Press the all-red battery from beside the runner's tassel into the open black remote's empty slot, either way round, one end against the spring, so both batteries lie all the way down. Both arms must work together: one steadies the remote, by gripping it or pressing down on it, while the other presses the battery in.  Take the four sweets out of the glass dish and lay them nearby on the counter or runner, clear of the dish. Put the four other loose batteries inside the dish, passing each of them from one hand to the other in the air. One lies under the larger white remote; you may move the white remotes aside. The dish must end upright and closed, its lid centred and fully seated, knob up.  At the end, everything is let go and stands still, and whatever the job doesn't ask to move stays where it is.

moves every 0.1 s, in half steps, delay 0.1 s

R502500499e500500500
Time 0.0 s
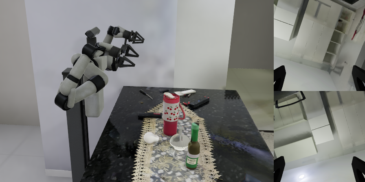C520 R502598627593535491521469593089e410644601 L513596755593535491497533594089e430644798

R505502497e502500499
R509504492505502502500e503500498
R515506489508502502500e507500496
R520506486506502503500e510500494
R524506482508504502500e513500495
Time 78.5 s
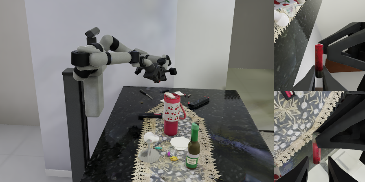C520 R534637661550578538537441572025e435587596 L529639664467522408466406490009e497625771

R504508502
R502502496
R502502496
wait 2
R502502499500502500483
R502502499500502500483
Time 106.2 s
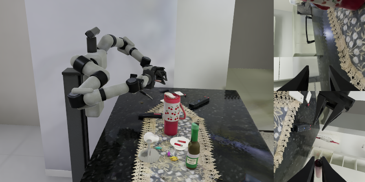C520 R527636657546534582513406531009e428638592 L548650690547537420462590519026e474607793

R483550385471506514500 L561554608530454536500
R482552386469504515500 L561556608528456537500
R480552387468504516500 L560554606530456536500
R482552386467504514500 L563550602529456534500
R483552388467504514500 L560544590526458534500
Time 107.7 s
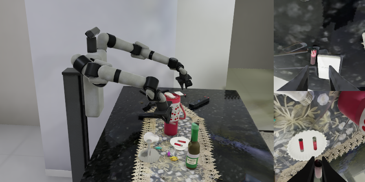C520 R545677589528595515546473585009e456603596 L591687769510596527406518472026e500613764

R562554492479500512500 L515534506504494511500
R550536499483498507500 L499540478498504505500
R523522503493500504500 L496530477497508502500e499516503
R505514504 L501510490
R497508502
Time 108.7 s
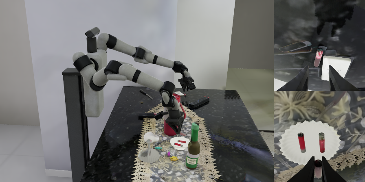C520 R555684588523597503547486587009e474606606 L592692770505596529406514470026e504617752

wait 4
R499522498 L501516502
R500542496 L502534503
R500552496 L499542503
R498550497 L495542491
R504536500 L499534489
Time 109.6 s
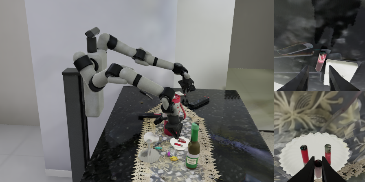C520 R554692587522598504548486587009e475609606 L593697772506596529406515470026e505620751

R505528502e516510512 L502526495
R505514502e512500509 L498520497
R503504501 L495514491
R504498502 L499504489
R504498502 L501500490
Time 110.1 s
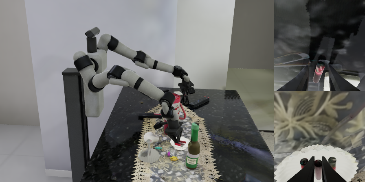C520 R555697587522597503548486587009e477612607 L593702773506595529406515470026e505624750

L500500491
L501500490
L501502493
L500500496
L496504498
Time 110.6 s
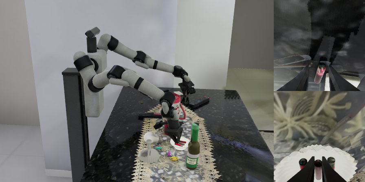C520 R555697587522597504548486587009e477612608 L594701772506596529406515470026e505624750

L497502499
hold
hold
hold
R500500500502500499510 L498502501500498500482
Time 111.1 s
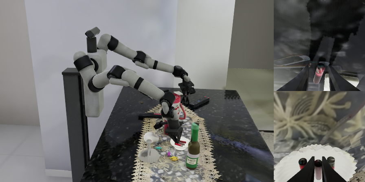C520 R555697587522597504548486587009e477612608 L593701772506596529406515470026e505624750

R500500500502500499510 L500502500500498500482
R499500498500500500507 L499500498500500500493
hold
hold
L501500506
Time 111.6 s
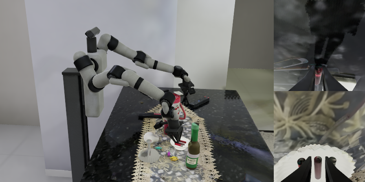C520 R555697587523597504547485587018e477612608 L593701771505596528405514471010e505624750

L501500506
hold
hold
hold
R497480499502498499508 L500472496495496503500
R496460500502496496508 L500442491488494507500
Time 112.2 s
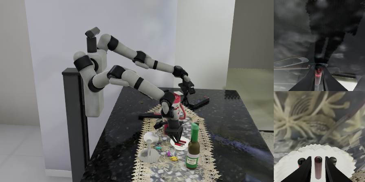C520 R555697587523597504547485587019e476611607 L593701771505596528406514470010e505622750

R488434502507494492505 L481434479483494510500
R491450505508494493500 L472438495487494505500
R487444505508494493500 L454430503482488505500e470424556
R456442520509492492500e431450463 L415430504477484508500e445424618
R432432529512490489500e391450445 L381438505475482512500
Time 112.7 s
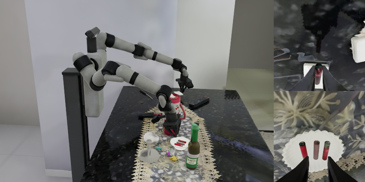C520 R548685590526596512540478589024e465604601 L580689763493599509407496463010e500608758

R431424525510492485500 L371448508476482514500
R433424528512492484500 L374450505476482514500
R444436523512494489500 L383448476471482514500
R470448528509492488500 L437462483483488507500
R469438538509488483500e438684487 L443462472483490507500
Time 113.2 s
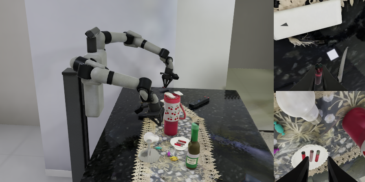C520 R530674594530593521533470589024e440600591 L551679759480597484414475455010e484593779

R463408560512484480500e435708495 L437454430476486514500
R458384576510482474500e427746497 L440442398469484518500
R457378603513478474500e427780493 L473438384470486512500
R461380621515476473500e436820484 L488440373470488512500e518510492
R478386632515476473500e454846471 L492444371473488513500e531520485
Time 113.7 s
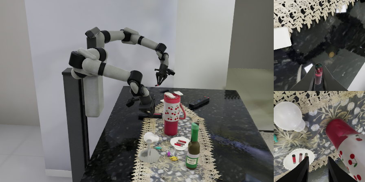C520 R520661607535588532522458588024e431587595 L541666735473587458425454452010e482591781

R501398619512480477500e483874454 L485452364472490516500
R524416595509486479500e515888437 L480460367471490518500
R510450595512488489500e531892429 L488454369472488516500
R506456591509490492500e543886425 L491450370472488516500
R510448595510490490500e550874421 L489450371472488516500
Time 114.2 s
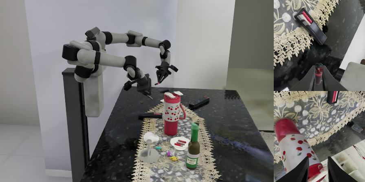C520 R521643632542578546504448585024e424581599 L538654704469571437436435458009e489595776

R510452591508490491500e558860419 L486452370472490516500
R508460592511490491500e567842419 L491448370471490514500
R512484578508492493500e571824418 L492452380474490510500
R517498575507494496500e575800421 L491458395478490510500
R508540539504500507500e567790428 L495460411482492508500
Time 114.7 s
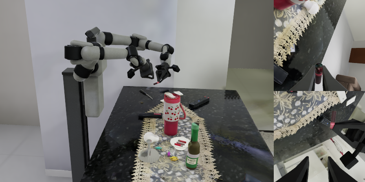C520 R525629656546569556488443581024e427581598 L535643674468549419451418470009e496599767

R508542523504502507500e554772437 L496468424485494506500
R515510510e543758441 L497482458492498502500
R509496504e533750445 L498492485
R491520496499502507500e527746450 L503496498
R501500497e529744449 L502496499
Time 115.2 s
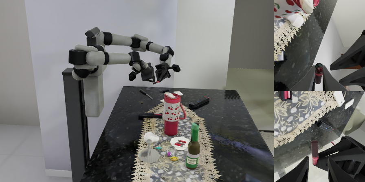C520 R526635660544569557490440580024e432585596 L534638662469540414456414476009e498599762

R498498501e527744450 L502496499
Re530746448
R496508500e527744450
Re529744449
R497504502e527744450
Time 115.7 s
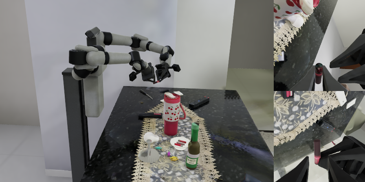C520 R526635660544570557490441580024e432585595 L534638662469540414455414476009e498598762

R503498501e529744449
R496504500e527744450
R503498501e529744449
R497502502e527744450
R503498501e529746449
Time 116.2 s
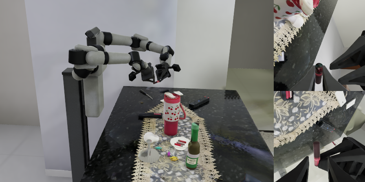C520 R527635660544570557490441580024e432585596 L534638662469540414455414476009e498598762

R497504499e527744450
R503498501e529744449
R496504500e525744451
R503498501e529744449
R497504502e527744450
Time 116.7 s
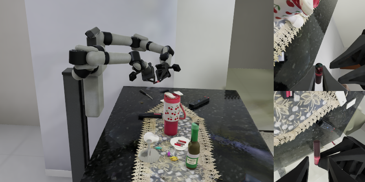C520 R526635660544570557491441580024e432585595 L534638662469540414455414476009e498598762

R503498501e529744449
R497504499e525744451
Re529744449
R497504502e525744451
Re529744449
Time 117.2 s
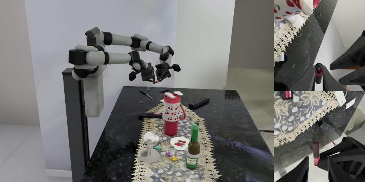C520 R526635660544570557490441580024e432585596 L534638662469540414455414476009e498598762

R496504500e525742451
Re527744450
R496504500e525744451
R503498501e529746449
R496504500e527744450
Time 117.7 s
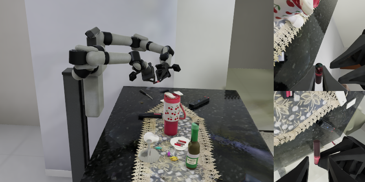C520 R526635660544570557490441580024e432585595 L534638662469540414455414476009e498598762

R503496501e529744449
R497504502e527744450
R503498501e529746449
R496504500e525744451
R504496500e529744449
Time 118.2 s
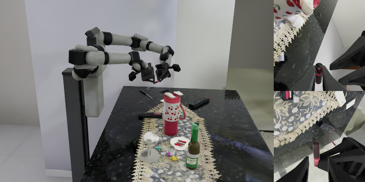C520 R526635660544570557490441580024e432585596 L534638662469540414455414476009e498598762

R497504502e527744450
Re529744449
R497504499e525744451
R504496500e529744449
R496506500e525744451
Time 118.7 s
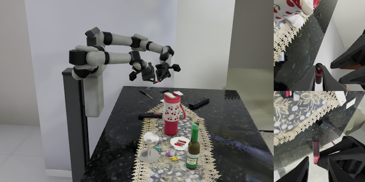C520 R527635660544569557490441580024e432585595 L534638662469540414455414476009e498598762

Re527744450
R497504499e525744451
R503496501e529744449
R496504500e525744451
Re529744449
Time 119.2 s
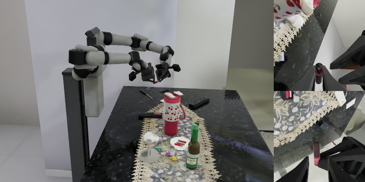C520 R527635660544570556490441580024e432585596 L534638662469540414455414476009e498598762

R497504499e527744450
R503496501e529744449
R497504502e527744450
Re529746449
R496506500e525744451
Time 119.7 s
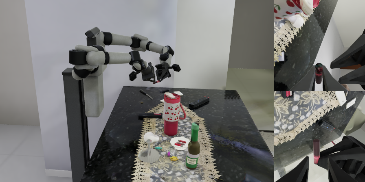C520 R526635660544570557491440580024e432585595 L534638662469540414455414476009e498598762

Re529744449
R496504500e525744451
R503496501e529744449
R496504500e527744450
Re529744449
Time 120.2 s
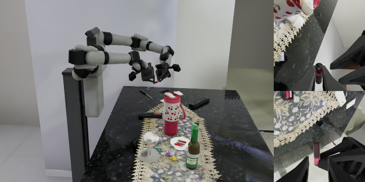C520 R526635660544570556490441580024e432585596 L534638662469540414455414476009e498598762

R497504502e527744450
R503498501e529746449
R496504500e527744450
Re529744449
R498504501e527744450
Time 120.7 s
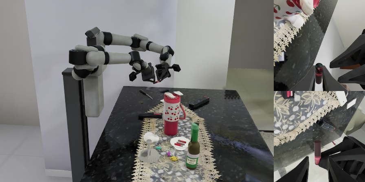C520 R526635660544570556491441580024e432585595 L534638662469540414455414476009e498598762

R503498501e530746448
R496506500e527744450
R503496501e529744449
Re527744450
Re529744449
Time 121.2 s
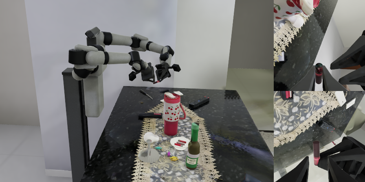C520 R526635660544570557490441580024e432585596 L534638662469540414455414476009e498598762

R497506499e527744450
Re529744449
R496504500e525744451
Re529744449
R497504499e527744450
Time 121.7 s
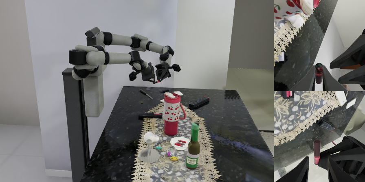C520 R526635660544570557490441580024e432585595 L534638662469540414455414476009e498598762

Re529746449
R497504502e527744450
Re529744449
R496504500e525744451
Re529744449
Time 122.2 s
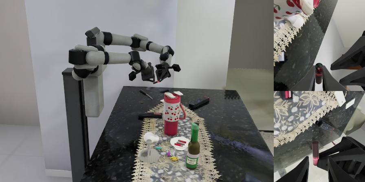C520 R527635660544570556490441580024e432585596 L534638662469540414455414476009e498598762

R496504500e527744450
R503498501e529746449
R496504500e527744450
R503498501e529746449
R497504502e527744450
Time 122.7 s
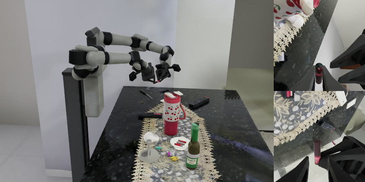C520 R526635660544570556490441580024e432585595 L534638662469540414455414476009e498598762

Re529746449
R496504500e527744450
R504498500e529744449
R497504499e527744450
Re529744449
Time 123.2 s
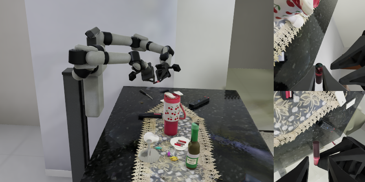C520 R526635660544570557490441580024e432585596 L534638662469540414455414476009e498598762

R497504499e525744451
R504496502e529744449
R497506502e527744450
R502500499e529744449
R497504499e525742451
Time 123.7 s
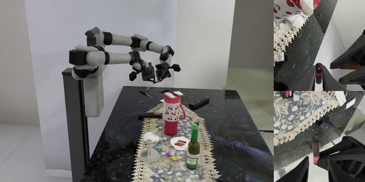C520 R526635660544570557490441580024e432586595 L534638662469540414455414476009e498598762

R503496501e529744449
R497504502e525744451
Re529744449
R497518502501500502505
R503526505499500498505
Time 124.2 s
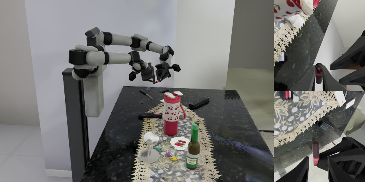C520 R526636660544570557491441580025e432586595 L534638662469540414455414476009e498598762

R507522512
R507526517
R509524520
R513524518
R507514512
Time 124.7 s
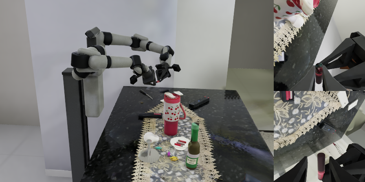C520 R528642663544570557490441580028e435589594 L534638662469540414455414476009e498598762

R503508505
hold
R502502499
R502502499
R503502498
R502502499
hold
